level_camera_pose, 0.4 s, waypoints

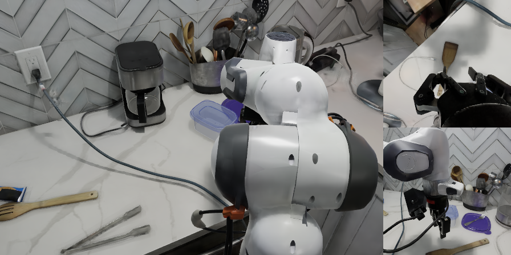R 207 778 788, -1 100 -1, -97 -1 24, 66. Camera 896, 0 68 73, 100 0 0
R552694447499600499403499524066

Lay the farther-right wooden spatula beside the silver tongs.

R562701457500600500410500543066
